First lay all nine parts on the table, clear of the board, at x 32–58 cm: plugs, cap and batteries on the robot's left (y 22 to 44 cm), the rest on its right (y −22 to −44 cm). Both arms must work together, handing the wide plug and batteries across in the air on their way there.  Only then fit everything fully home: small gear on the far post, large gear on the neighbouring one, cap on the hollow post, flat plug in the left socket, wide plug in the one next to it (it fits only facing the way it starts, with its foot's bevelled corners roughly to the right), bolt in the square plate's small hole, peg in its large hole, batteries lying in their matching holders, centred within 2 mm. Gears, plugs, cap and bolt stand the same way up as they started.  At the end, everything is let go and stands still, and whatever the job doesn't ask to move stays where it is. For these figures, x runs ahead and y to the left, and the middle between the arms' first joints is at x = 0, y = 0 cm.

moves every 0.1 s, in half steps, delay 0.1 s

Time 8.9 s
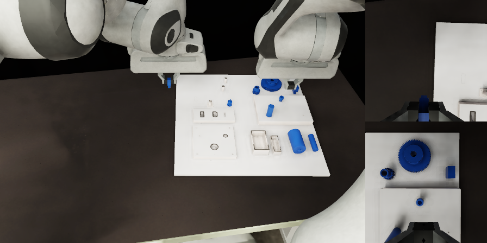C548 R574660426500600500600500500000e564533337 L494659430499600500600501502009e453548335

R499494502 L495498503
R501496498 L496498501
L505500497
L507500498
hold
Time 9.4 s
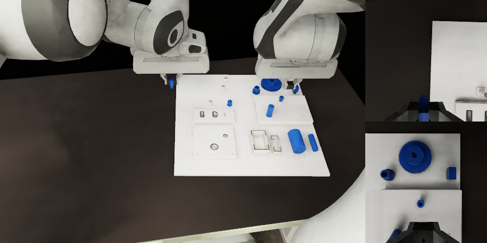C548 R574659427500600500600500500000e564533337 L493659430499600500600501502009e453548335

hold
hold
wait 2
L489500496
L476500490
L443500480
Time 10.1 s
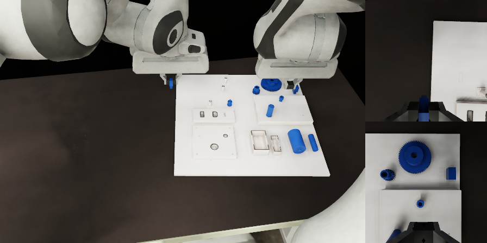C548 R574659427500600500600500500000e564533337 L491659430499600499600501502009e451547334

L421498473
L396500463
L389500459501502496491
L386500456
L386500456
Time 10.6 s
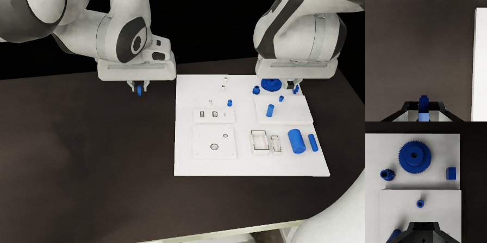C548 R574659427500600500600500500000e564533337 L465659421500600500600500502009e442539329

L388500456
L390500457
L387498458503502499491
L387498458
L387500458
